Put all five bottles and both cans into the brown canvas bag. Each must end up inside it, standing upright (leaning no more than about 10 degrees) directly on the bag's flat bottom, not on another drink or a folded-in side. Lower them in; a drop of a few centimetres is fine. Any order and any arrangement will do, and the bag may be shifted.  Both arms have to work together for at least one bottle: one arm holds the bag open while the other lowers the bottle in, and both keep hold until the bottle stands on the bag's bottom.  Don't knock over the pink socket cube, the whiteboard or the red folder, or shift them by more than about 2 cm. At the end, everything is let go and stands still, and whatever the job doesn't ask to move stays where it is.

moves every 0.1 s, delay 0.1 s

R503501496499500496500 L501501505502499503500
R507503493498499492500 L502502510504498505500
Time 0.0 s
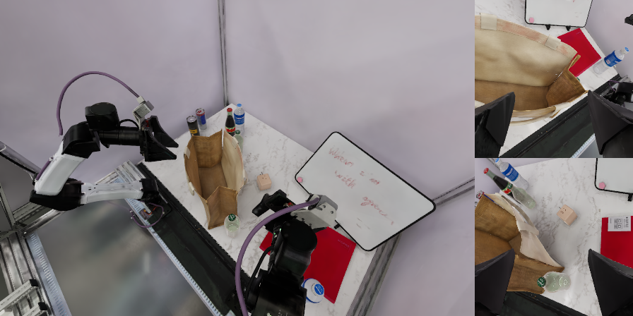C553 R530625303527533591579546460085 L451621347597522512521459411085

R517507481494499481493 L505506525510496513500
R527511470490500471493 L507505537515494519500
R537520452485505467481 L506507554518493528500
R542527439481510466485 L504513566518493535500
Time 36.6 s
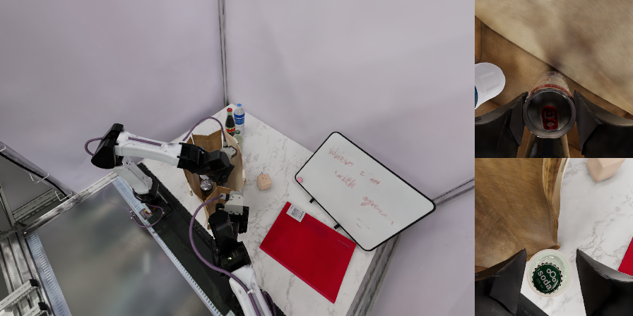C553 R497680317511549586599500488051 L484687362541578546574501433053

R498502500 L499508499
L498508499
L498508499
L498508499
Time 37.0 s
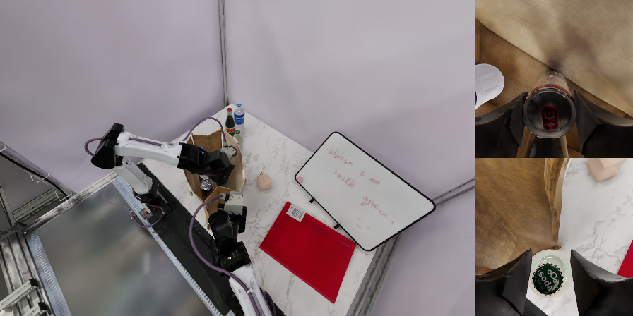C553 R497680318510549586599500488044 L484687362542578547574500433053

R500500500500500500460 L498508499
R500500500500500500460 L499508499
R500500500500500500469 L499508499
R501503498498500499476 L498507499
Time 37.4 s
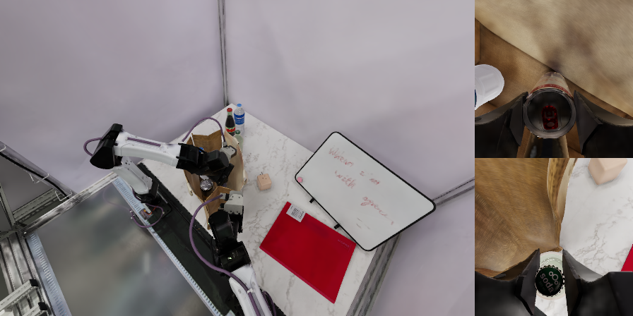C553 R496679318510548587599501488025 L484687362543577547574500433053

R501503498498500499476 L498508499
R501503498498501499476 L498508499
R501498497 L498508499
R501493497 L498507499
R501481495 L498508499
R500468494 L498507499
R499451493 L498508499
R497434496503501502490 L498508499
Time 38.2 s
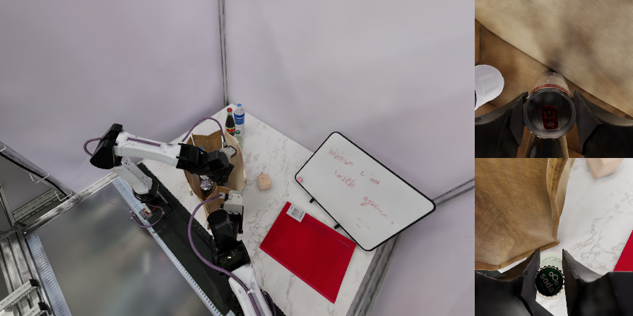C553 R497679316511554583599497489024 L484687362543577547574499433053

R495416501509502504490 L498508499
R494405505513502506490 L498508499
R494409505514503506490 L498507499
R498419503512504505490 L498507499
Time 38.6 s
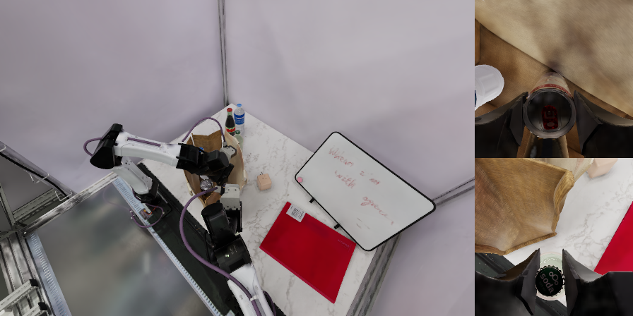C553 R495665313510558581600495492024 L484687362543577547574499433053

R500436502510504504490 L498508499
R502448503510505504490 L498507499
R503457504511505504490 L498508499
R502461506512505504490 L498508499
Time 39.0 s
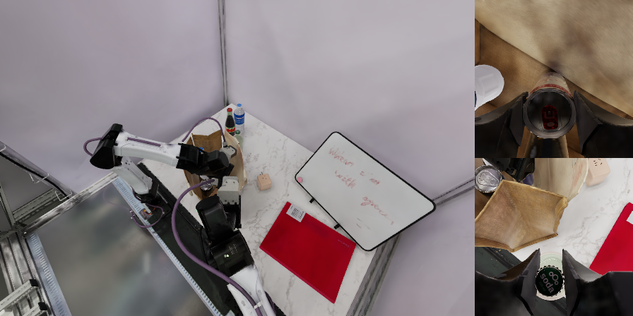C553 R495655312509559581600495493024 L484687362543577547574499433053

R501461509513505505490 L498508499
R500459511514505506490 L498507499
R499457513515505506490 L498507499
R499457513516505506490 L498507499
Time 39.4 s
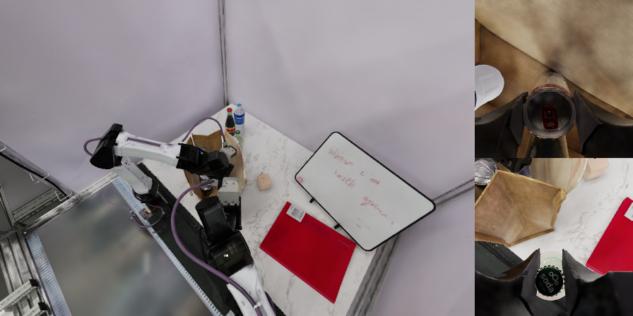C553 R495656310510561579599493492024 L484687362543577547574499433053

R499460512515504506490 L498507499
R499470510512503505490 L498508499
R499480507509502504490 L498507499
R499488504506501503490 L498508499
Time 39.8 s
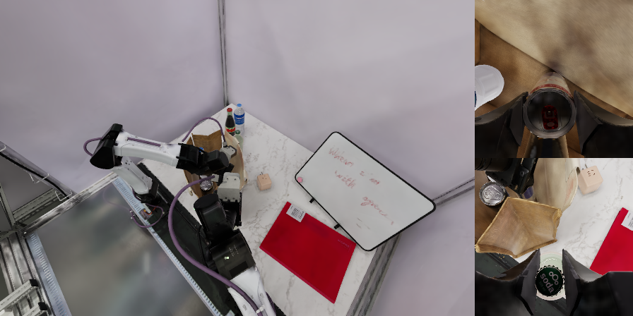C553 R495647313511552584599498488024 L484687362543577547574499433053

R499493502504500502490 L498508499
R499496501 L498507499
L498507499
L498507499
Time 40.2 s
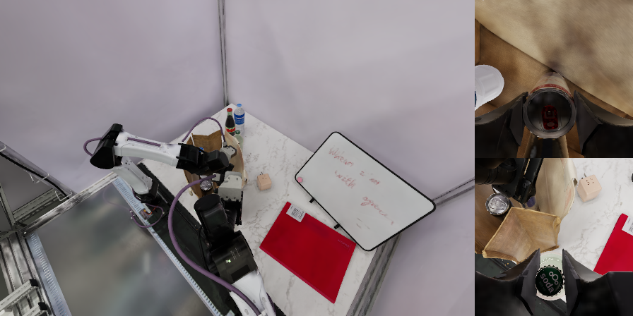C553 R495645314511549586599500487024 L484687362543577547574499433053

R499503500 L498508499
R499503500 L498508499
R499503500 L498507499
R499503500 L498507499
R499503499 L498508499
R499503499 L498508499
R499503499 L498507499
R499503499 L498507499499500502514
R499503499 L498508499499500502514
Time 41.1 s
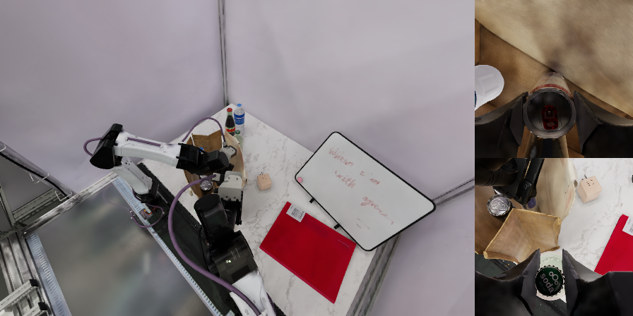C553 R495645314511549587599500487024 L484687362543577547574499433053

R499503499 L498508499499501502513
R499503499 L499503499
R499503499 L501498499
R500503499 L502496498
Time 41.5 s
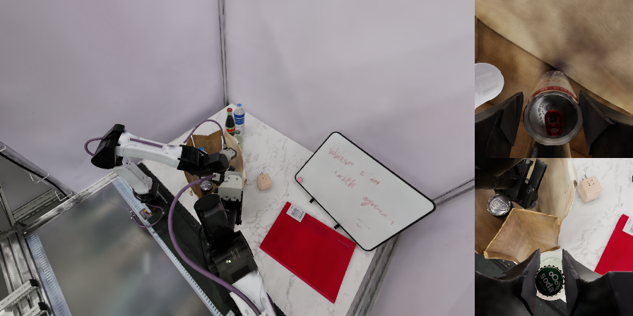C553 R495645314511549587599500488024 L483690362541578546574501433065

R500503500 L502496499
R500503500 L502496499
R500503500 L501496500
R500496499499498499490 L501488500
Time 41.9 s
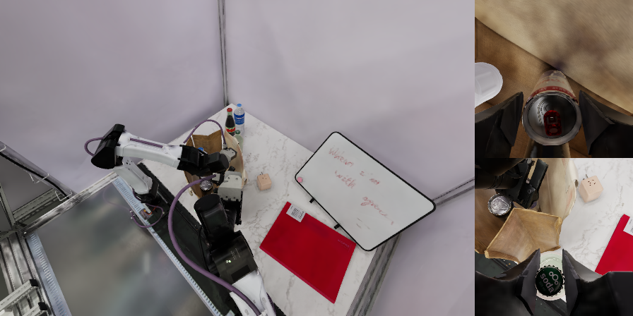C553 R495645314510549586599500488024 L483690361542579546574500432065

R499490498498497499490 L502481500
R496471496499493499490 L502464500
R495452493499490498490 L500451500
R492427494503486499490 L499439507501502499500
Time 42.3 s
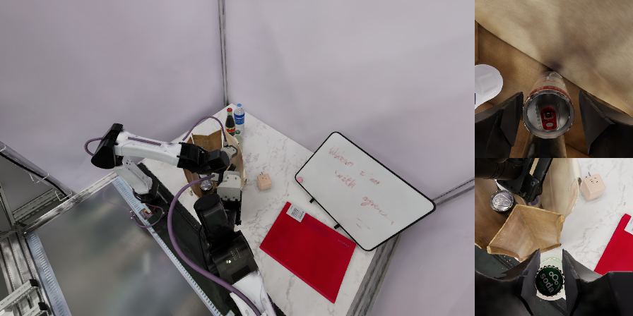C553 R494643313507551586600500492024 L485684361543578546574499432065

R491414495506483499490 L497432513502504499500
R489416504509483498490 L498429529506509495500
R488423513510484497490 L500426543510513492500
R483443532509487497490 L503429556514516488500
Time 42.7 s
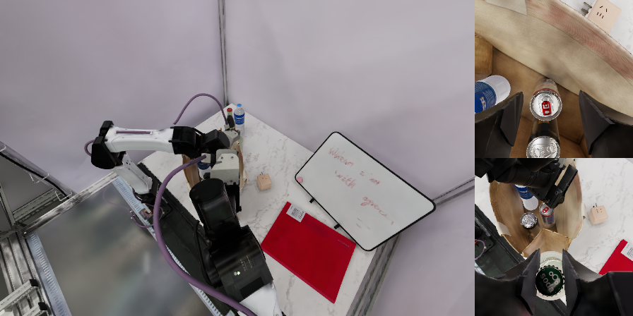C553 R490615313493540591600503506024 L489664366550574546571495430065

R477456547509489497490 L509429561517519485500
R473478564506492498490 L516440568518520483500
R469489576505493499490 L522448574520521482500
R470503581504495500490 L523464581519520481500
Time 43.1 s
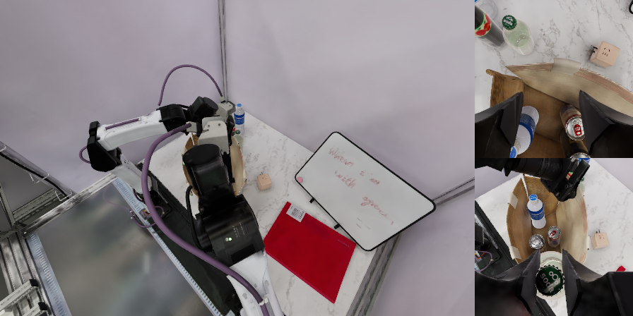C553 R484605327486537592599499515024 L489647388562562548564496423065

R471511581503495501490 L525476585518520481500
R472521574501495501490 L521486585517519481500
R472525568500494501490 L516489582517519479500
R472525560500493501490 L512491568517518480500
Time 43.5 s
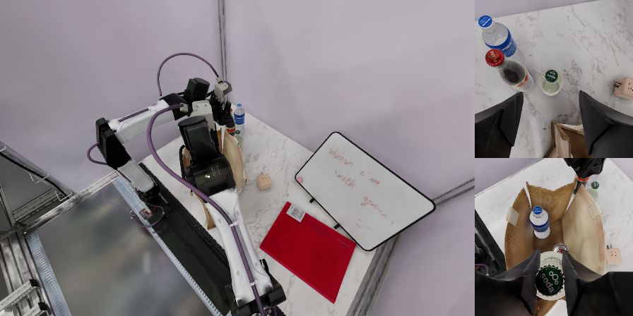C553 R474618351484545588598498519024 L491644417574546549556496418065

R472526553500492502490 L509495555516516482500
R475519541501492502490 L512500531513514487500
R479512533502492503490 L514502515511511490500
R485499523504494503490 L513499503508509493500
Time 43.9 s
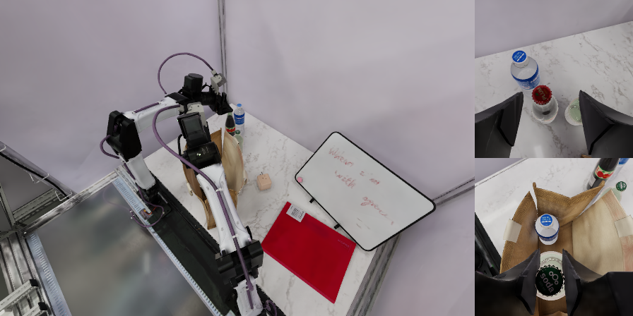C553 R465635366480553582597498525024 L491647436583531546549497413065

R489489517506495504490 L509496499507506495500
R494481511507496504490 L506496499505504497500
R497477507508497504490 L505498499504503498500
R498477506507498503490 L503501499502503499500
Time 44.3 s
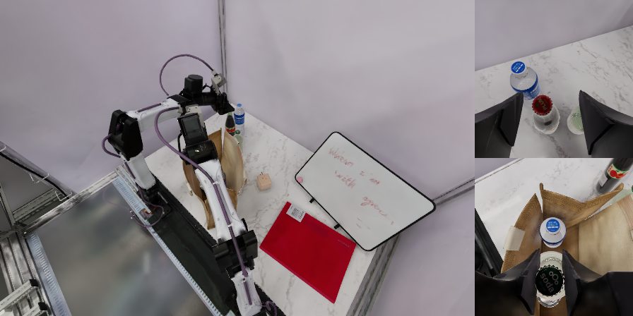C553 R462640370476554581596500528024 L493645436586525544546499411065

R499478506507499503490 L503502499502503499500
R500479505506499502490 L502503498
R500480505506499502490 L502504499
R500482504506499502490 L501503500
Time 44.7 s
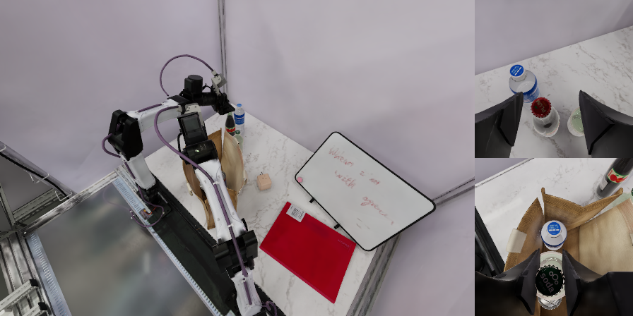C553 R462638370476552582596500528024 L493646436587524542544500410065

R501489503504499501490
R502495501
R502497500
R501498499
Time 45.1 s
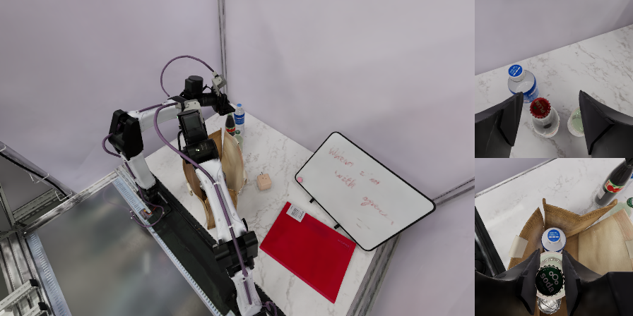C553 R462635372475549583596500529024 L494646436588524542543500410065

R500498499
R500498499
R500498498
R500499498
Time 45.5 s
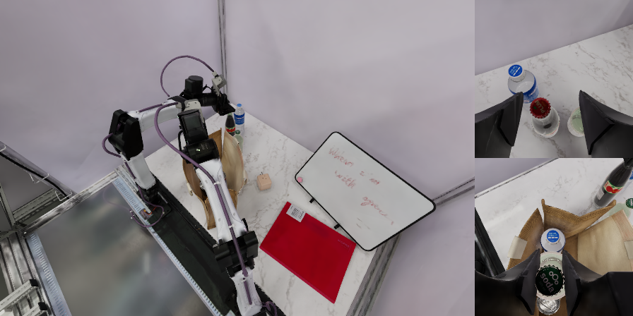C553 R462634372475549584596500529024 L494646436588524542543500410065

R500499498
R500499498
R500500498
R500500498
R500500498
R500499498
R500499498
R500498498
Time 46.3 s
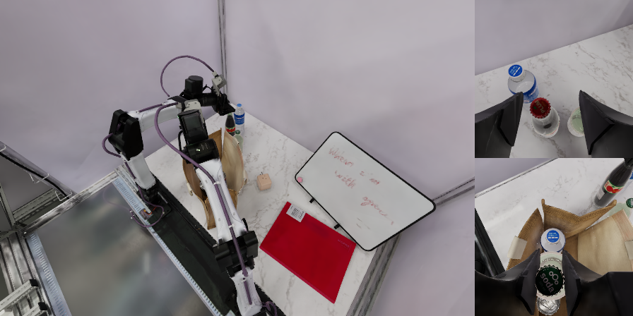C553 R462635372475549584596500529024 L494646436588524542543500410065

R500498498
R500497498
R500496499
R500497499
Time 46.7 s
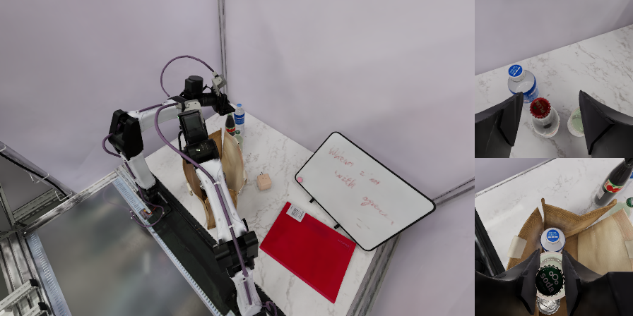C553 R462635372475549583596500529024 L494646436588524542543500410065

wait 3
R500504500 L499502502
R500508501 L498505504
R500522502 L498512509
R499532503 L499520512
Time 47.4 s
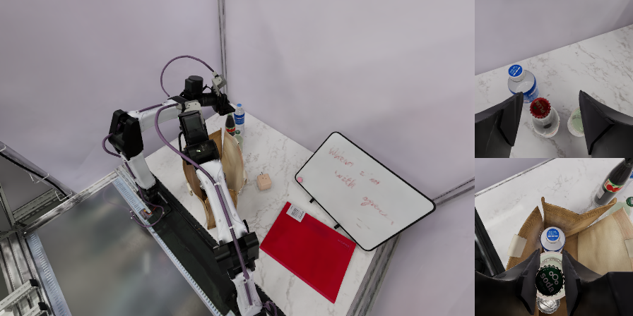C553 R462636371475549583596500529024 L494646436588524542543500410065

R498541504 L502527514
R498543506 L505532513
R499541508503500502490 L509530509
R500538507504500502490 L511525507
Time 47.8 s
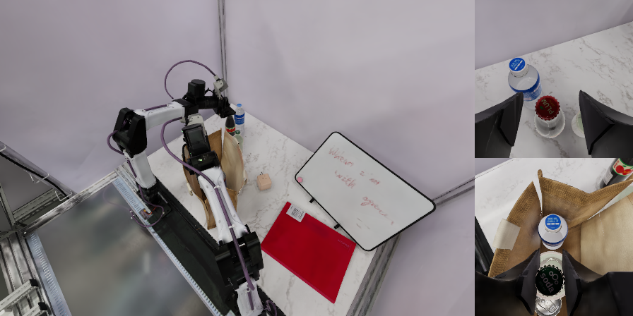C553 R462650370475552582596499529024 L494654440587526542544499410065

R500536506504500502490 L510517505503501498500
R501536506504500502490 L508511504503501498500
R500537505504500502490 L505505502503501498500
R500538505504500501490 L504502500503501498500
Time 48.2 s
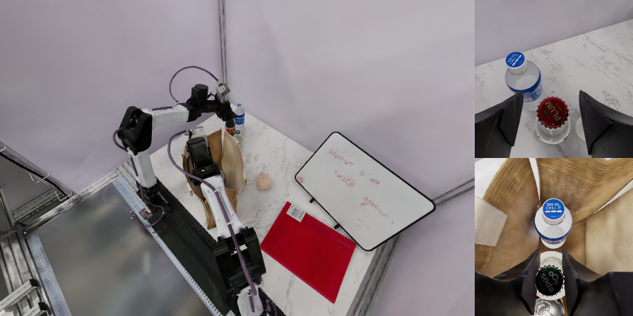C553 R462666369475552582596500530024 L496660442587526542544499410065

R500532505504501501490 L503502499
R500525505503501501490 L502503498
R499517506503500501490 L502503498
R499515506 L502503498
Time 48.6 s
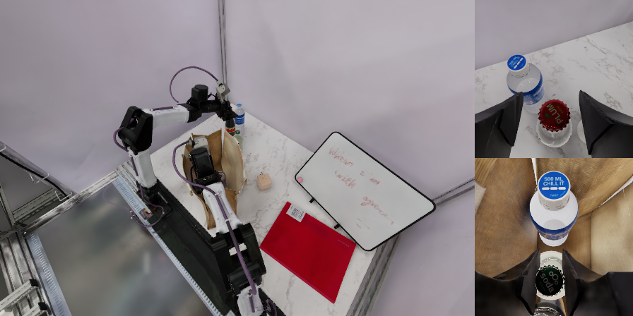C553 R462674369475551582596500530024 L496660442587524542544500410065

R499513506 L502503498500501500477
R500512504 L502501498500501500477
R500512504 L502501498500501500483
R501512503 L501501499
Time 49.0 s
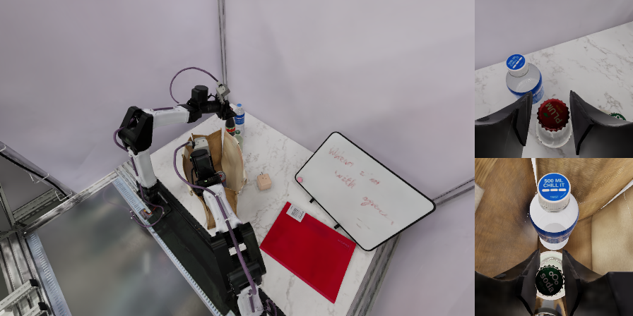C553 R462674370474548584596500529024 L496661442587524542544500410043

R501513502
R501514502
R501514502
R501513502 L500501499500500500460
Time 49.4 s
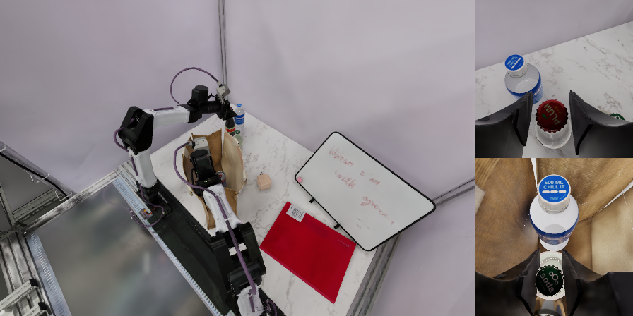C553 R462674370474547584596500530024 L497661442588524542543500410043

R501512502 L500500500500500500460
R501511502 L500500500500500500470
R501510501 L499500501500499500476
R500507500 L499500501500499500476
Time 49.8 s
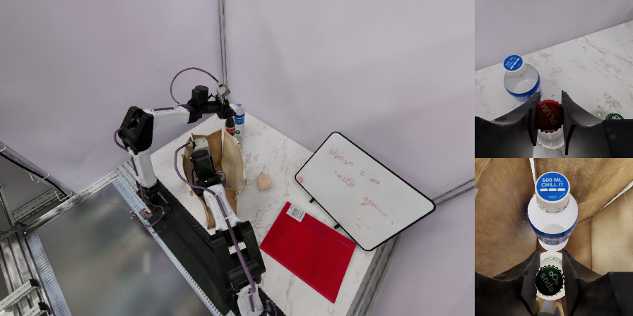C553 R462676370474548584596500529024 L497661442588524541543500410024

R500502499 L499500500500499500476
L499496501
L499491501
L499478500
L499466500
L499449501
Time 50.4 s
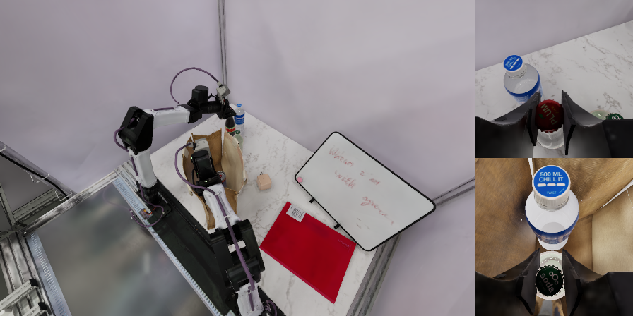C553 R462678370474549583596500529024 L497661442588524541543500410024

L499432501
L501415502504499497490
L502398504508500494490
L504388506513500490490
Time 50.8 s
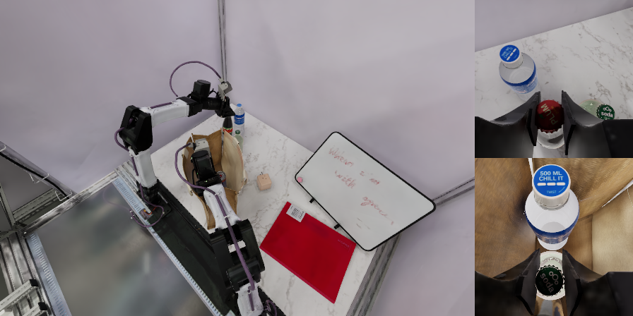C553 R462678370474549583596500529024 L496657441584538538544493410024

L504387504515500489490
L502403502514500489490
L501419500512500490490
L501435499511500491490
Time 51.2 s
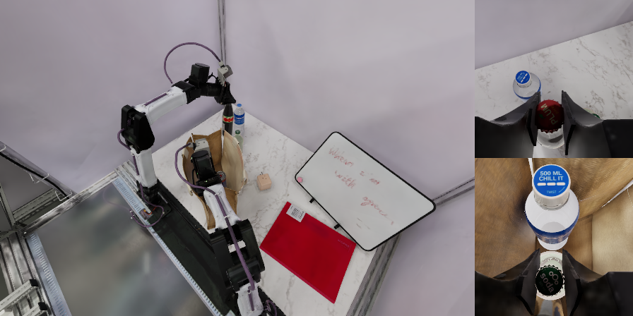C553 R462678370474549583596500529024 L497642442585535539544495410024

L501443499511500491490
L501442500512500490490
L502437501514500489490
L502432502516500488490
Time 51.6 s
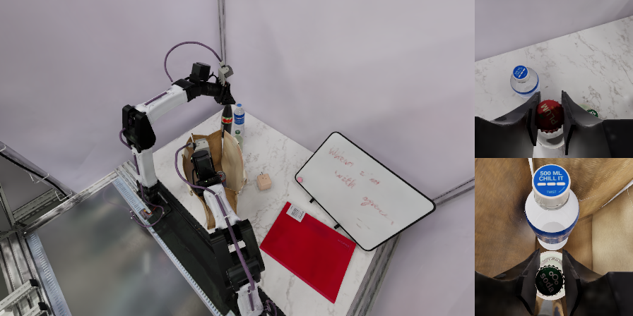C553 R462678370474549583596500529024 L496644442584539538544492411024

L503430502517500487490
L503432502516500487490
L502441501515500489490
L501451500512500490490
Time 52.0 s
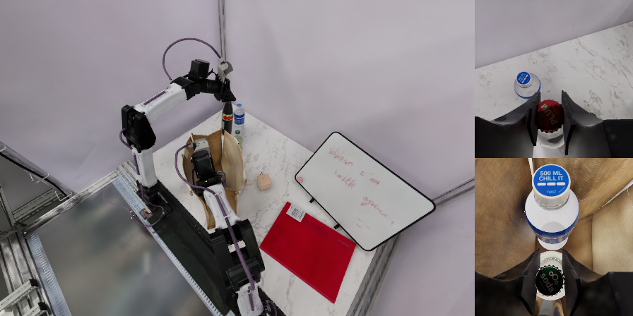C553 R462678370474549583596500529024 L497638442585535539544495410024

L500461499510500492490
L499471497507500494490
L500480498504500496490
L501490500502500498490
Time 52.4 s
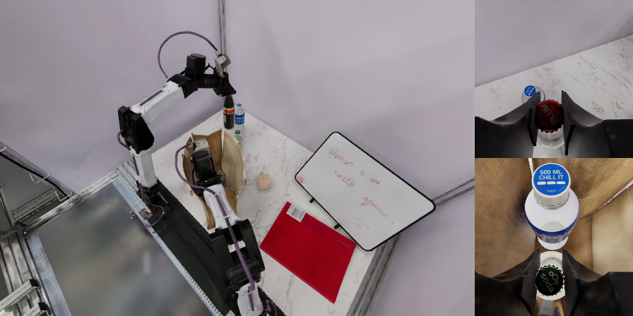C553 R462678370474549583596500529024 L497629442587527542544499410024

L502498501
L501505502
L501507501
L501508501
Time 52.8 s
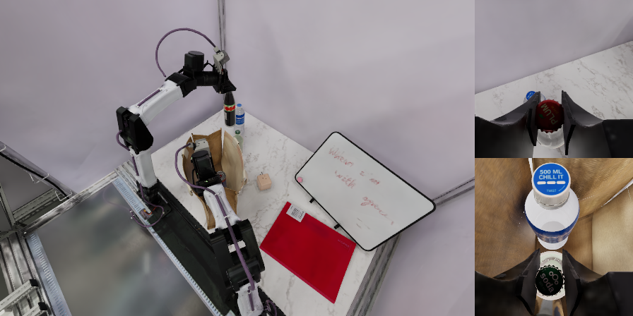C553 R462678370474549583596500529024 L497625442587524543544500410024

L500507501
L500507501
L500507501
L501507501
L500507501
L500507501
R500498500501500500522 L500507501
R500498500501501500522 L500507501
R500498500501501500521 L500506501
R501510498497500499500 L501506501
R502530497492500497500 L500506501
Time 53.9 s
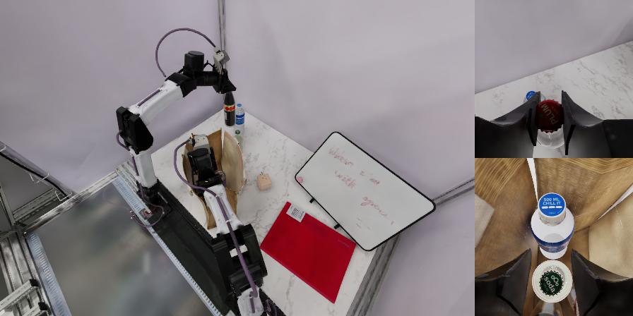C553 R462669371473540587596501529045 L497625442587524543544500410024

R502538496489500496500 L500506501
R501538496489500496500 L500506501
R501534496490500497500 L500502498499499501490
R501521496494500498500 L500497495499497500490
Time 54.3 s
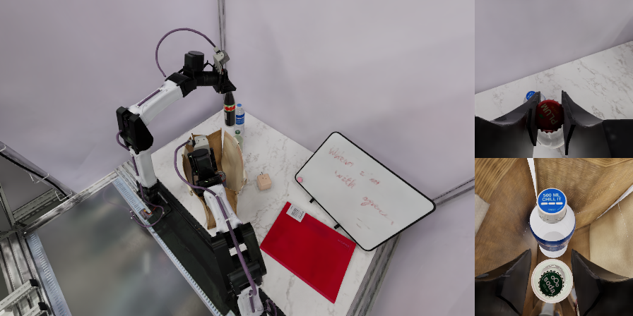C553 R462674371474545585596500529045 L497625442587524543544500410024

R501498498 L498485486500492499490
R500482500 L497471478501487498490
R500463500 L491452463503483495490
R500442502 L484432450505481491490
